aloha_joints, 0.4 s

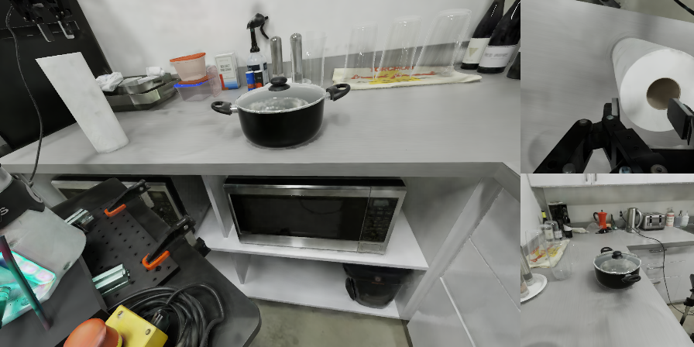R joints 28 -14 26 -128 7 114 11, 268 399 321, -2 1 -100, -64 77 2, 52. Camera 113 -427 284, 56 59 -58, 65 -75 -13
[0.483, -0.247, 0.461, -2.227, 0.114, 1.995, 0.196, 0.59]

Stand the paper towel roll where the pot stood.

[0.487, -0.261, 0.456, -2.244, 0.106, 2.003, 0.195, 0.59]
